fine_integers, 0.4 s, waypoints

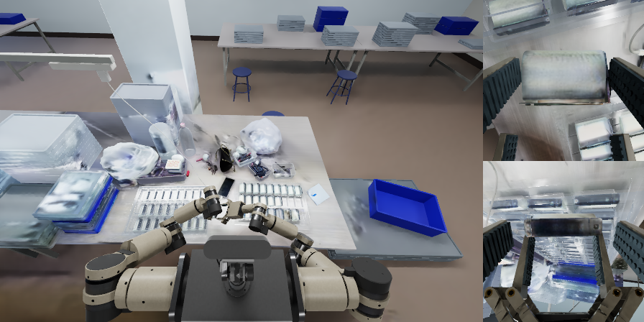R 410 107 138, 26 68 -69, -96 22 -14, 75. L 422 152 123, 16 7 -98, 97 -22 14, 68. Camera -104 0 1184, 65 -1 -76, 0 -100 2
40965,10716,13786,-15381,18227,5007,7479,42159,15183,12314,23999,19329,2632,6769

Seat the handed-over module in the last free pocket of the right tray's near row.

41593,12587,11935,-15488,18063,5167,7547,42154,15221,12295,24012,19326,2616,5688
